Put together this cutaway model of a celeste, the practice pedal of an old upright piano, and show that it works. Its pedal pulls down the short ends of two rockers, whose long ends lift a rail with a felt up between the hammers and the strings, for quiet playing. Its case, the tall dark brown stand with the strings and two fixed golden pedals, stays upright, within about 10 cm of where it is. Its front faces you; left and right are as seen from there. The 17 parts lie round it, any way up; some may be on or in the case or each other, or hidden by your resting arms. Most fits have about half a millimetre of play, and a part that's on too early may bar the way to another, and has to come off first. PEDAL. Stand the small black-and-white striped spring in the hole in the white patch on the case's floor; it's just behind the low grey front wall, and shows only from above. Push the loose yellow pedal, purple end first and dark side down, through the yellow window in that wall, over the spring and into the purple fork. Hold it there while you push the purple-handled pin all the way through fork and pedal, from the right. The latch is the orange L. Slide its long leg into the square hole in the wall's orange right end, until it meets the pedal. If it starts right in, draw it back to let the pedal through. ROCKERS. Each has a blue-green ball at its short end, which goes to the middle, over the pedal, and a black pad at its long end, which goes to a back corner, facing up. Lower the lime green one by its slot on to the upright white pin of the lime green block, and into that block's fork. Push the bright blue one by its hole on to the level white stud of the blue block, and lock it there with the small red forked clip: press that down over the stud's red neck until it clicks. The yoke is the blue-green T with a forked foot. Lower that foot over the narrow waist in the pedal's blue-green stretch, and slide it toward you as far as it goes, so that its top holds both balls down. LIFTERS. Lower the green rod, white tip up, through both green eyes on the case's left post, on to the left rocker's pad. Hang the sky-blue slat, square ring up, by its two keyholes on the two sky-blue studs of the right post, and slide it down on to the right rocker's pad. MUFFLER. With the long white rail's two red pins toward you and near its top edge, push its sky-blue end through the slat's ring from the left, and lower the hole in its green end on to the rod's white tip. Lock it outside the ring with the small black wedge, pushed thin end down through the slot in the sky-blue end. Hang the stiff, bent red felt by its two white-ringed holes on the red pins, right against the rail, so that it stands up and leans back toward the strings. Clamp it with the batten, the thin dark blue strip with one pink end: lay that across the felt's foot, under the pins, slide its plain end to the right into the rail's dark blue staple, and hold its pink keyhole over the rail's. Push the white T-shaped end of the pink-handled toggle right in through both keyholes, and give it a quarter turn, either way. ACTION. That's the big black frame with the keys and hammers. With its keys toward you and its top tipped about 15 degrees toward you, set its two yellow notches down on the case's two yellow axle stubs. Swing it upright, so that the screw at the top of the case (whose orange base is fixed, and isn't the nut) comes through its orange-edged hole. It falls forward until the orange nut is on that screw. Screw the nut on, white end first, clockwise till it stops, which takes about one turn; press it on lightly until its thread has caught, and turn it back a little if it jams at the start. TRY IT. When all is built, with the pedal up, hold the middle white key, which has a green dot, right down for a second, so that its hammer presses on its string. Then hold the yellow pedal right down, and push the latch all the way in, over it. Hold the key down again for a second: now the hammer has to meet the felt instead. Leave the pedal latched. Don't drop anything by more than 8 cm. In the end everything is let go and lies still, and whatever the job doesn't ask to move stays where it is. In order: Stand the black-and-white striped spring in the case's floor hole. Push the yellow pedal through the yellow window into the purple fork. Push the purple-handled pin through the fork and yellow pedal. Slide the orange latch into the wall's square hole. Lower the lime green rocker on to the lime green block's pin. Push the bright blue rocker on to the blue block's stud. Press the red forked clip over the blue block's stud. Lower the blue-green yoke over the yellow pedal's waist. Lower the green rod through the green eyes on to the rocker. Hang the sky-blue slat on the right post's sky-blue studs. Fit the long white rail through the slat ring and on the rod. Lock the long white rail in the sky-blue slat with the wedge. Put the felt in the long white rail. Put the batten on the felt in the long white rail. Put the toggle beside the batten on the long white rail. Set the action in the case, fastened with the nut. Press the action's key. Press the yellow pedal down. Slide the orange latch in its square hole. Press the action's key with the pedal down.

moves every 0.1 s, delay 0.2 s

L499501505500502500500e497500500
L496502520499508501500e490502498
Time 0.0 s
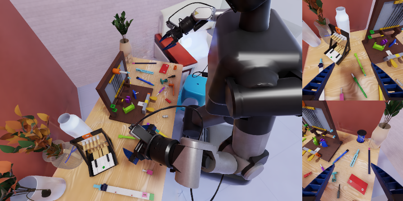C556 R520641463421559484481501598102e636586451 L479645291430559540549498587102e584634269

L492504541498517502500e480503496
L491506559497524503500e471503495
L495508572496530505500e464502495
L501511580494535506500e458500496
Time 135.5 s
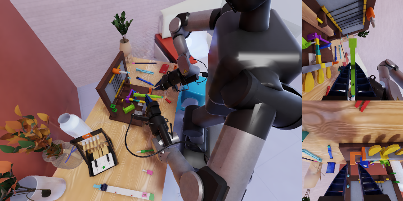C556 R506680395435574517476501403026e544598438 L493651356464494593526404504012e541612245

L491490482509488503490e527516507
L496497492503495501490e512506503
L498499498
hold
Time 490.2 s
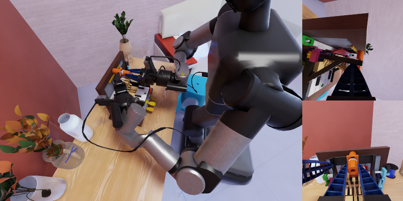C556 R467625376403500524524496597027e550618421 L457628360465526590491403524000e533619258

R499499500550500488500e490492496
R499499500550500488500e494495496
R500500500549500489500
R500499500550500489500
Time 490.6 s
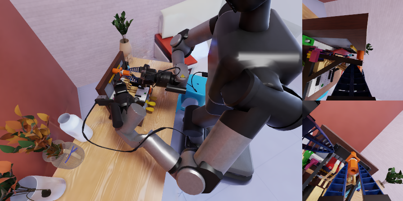C556 R467625376403500524516427566027e546614420 L457628360465526590491403524000e533619258

R499499500550500488500
R499499500550500488500e493493496
R499499500550500489500e499499498
R500500500549500489500
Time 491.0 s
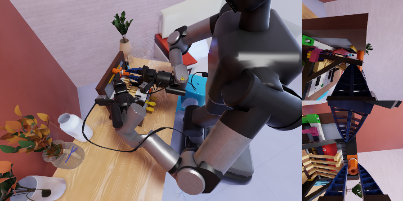C556 R467626376403500524501400508027e541609418 L457628360465526590491403524000e533619258

R500499500550500489500
R500499500550500489500e500500501
R499499501550500489500e499499501
R499499501527500494500
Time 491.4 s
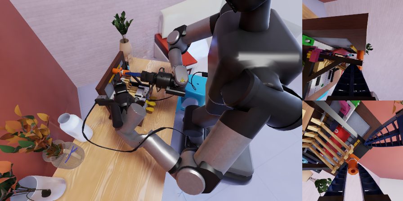C556 R467626376403500523483431430027e540608418 L457628360465526590491403524000e533619258

R500499500506500499500
hold
hold
hold
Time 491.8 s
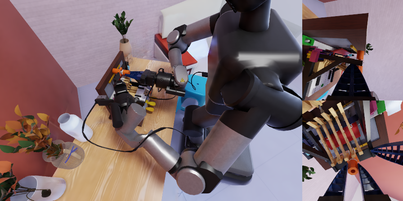C556 R467626376403500523479459411027e540608418 L457628360465526590491403524000e533619258

hold
R499499501500501500509
R498499501
R497499501
R497499501
R498498501e504504502
R499498501e504504502
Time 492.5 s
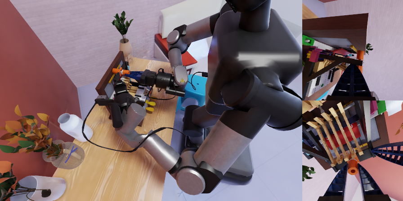C556 R467626376403500524478460411027e540608418 L457628360465526590491403524000e533619258

hold
hold
hold
R499499500479500505507
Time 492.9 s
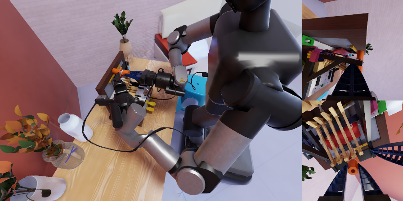C556 R466626376403500524478460411027e541609418 L457628360465526590491403524000e533619258

R499499500458500510500
R499500500452500512500
R499500500452500512500e528528499
R499500500452500512500e530528498
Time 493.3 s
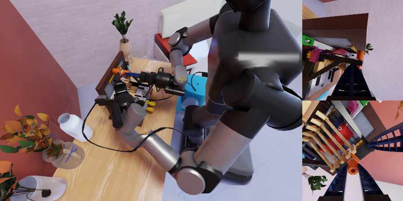C556 R466626376403500524484426434027e544612419 L457628360465526590491403524000e533619258

R500500501451500511500
R500500500452500511500
R500499500452500511500
R500500500452500511500
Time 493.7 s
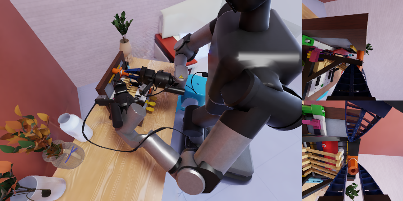C556 R465626376403500524500400500027e554621418 L457628360465526590491403524000e533619258

R500500500452500512500
R500500500453501512500
R500500500452500511500
R500500500452500511500
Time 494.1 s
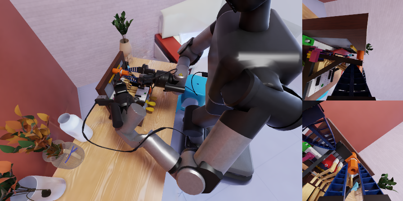C556 R465625376403500524515421559027e560626417 L457628360465526590491403524000e533619258

R500500500452500511500
R500500500453500511500e508503500
R500500500453500512500e506502502
R500499500453500512500
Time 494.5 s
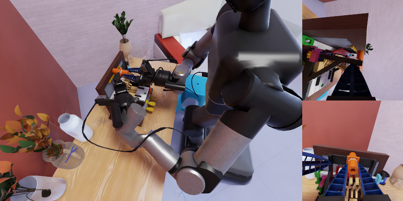C556 R465625376403500524524492597027e567630415 L457628360465526590491403524000e533619258

R500499500453499512500
R500500500453499512500
R500500500453500511500e507503499
R500500500474500506500e500500501
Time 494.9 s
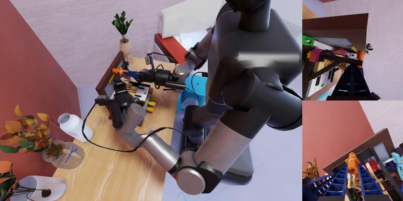C556 R465625376403500524520554582027e570631414 L457628360465526590491403524000e533619258

R500499499495500501500
hold
hold
hold
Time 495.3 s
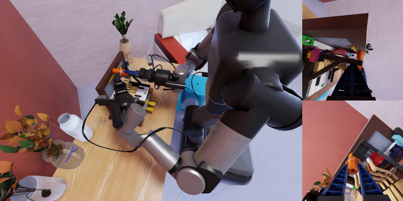C556 R464625376403500524513584553027e572632414 L457628360465526590491403524000e533619258

hold
R500500500500500500514
R500500500500500500510
R500500500500500500505
hold
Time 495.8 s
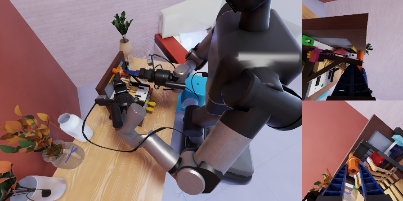C556 R464625376403500524513584553031e572632414 L457628360465526590491403524000e533619258

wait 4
R502501500
R504501499
R506501499
R506502499e496498505
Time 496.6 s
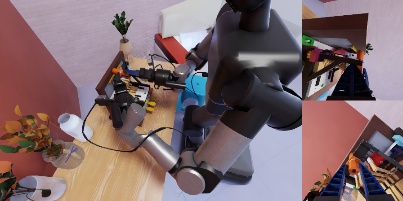C556 R465625376403500524513584553037e572632414 L457628360465526590491403524000e533619258

R505502499e494497506
R502500498522499495500
R501500499544500489500
R500499499550500488500
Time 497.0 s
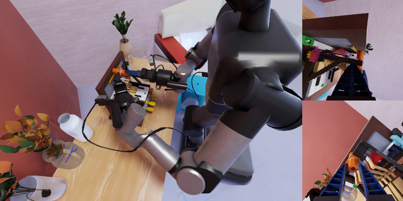C556 R467625376403500524515580559037e570631415 L457628360465526590491403524000e533619258

R499499498550499488500e474485508
R499500499528499493500e481489506
R499498498507500499500
hold
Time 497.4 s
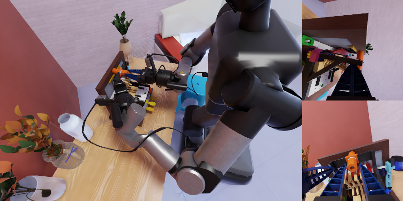C556 R467625376403500524524523594037e563627418 L457628360465526590491403524000e533619258

hold
hold
hold
R500501500500500500495
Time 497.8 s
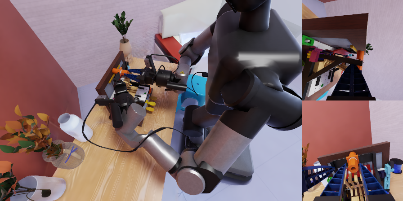C556 R466625375403500524524520595037e562627418 L457628360465526590491403524000e533619258

R500500500500500500495
R500500500500500500493
R500500500500500500493
R500500500500500500493
R500500500500500500493
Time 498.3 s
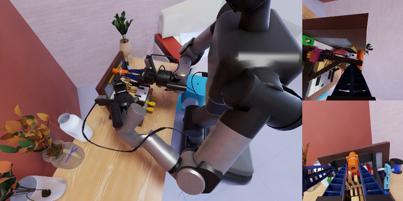C556 R466625375403500524524520595030e562626418 L457628360465526590491403524000e533619258

R500500500500499500493
R500500500500499500495
R500500500500500500495
R500500500480500505506
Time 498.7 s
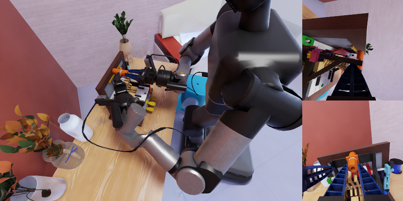C556 R466625376403500524524520595027e562627418 L457628360465526590491403524000e533619258

R500500500461500510500
R500500500456500511500
R500500500456500510500
R499500499456499510500e509504499
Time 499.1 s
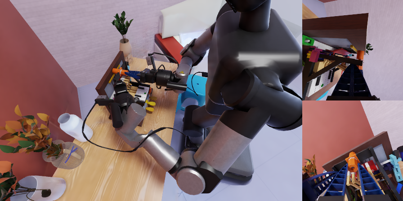C556 R466625376403500524521548585027e564628418 L457628360465526590491403524000e533619258

R500500499456499511500e507503499
R500500499457499511500
R499500499457500511500
R499500499456500511500
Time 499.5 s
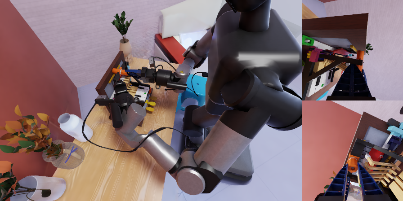C556 R466625376403500524509593536027e569630417 L457628360465526590491403524000e533619258

R500500499456499511500e505503496
R500499499456499511500e502501498
R499499499457500511500
R500499499476500506500
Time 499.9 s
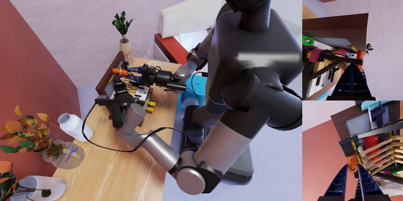C556 R466625376403500524491592462027e573633414 L457628360465526590491403524000e533619258

R500499499495500502506
hold
hold
hold
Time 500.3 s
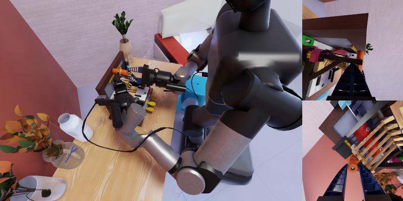C556 R466625376403500524484576437029e574633413 L457628360465526590491403524000e533619258

hold
R500499500500500500514
R500499500500500500508
hold
